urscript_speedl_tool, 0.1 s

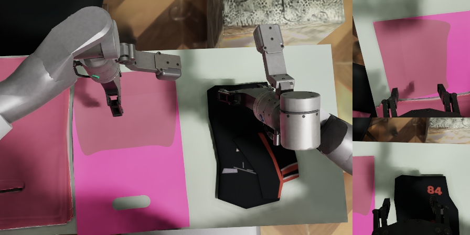R 133 860 242, -20 88 42, 98 14 16, 72. L -120 867 242, 3 100 -4, 8 -4 -100, 72. Camera 985, 0 98 21, 100 0 0

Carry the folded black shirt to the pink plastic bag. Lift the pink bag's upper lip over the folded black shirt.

speedl(in_tool([-0.078, -0.047, 0.002, 0.00, -0.09, -0.03]), a=5) # right
rq_move(0) # right
speedl(in_tool([0.030, 0.115, 0.052, -0.55, 0.40, 0.00]), a=5) # left
rq_move(0) # left
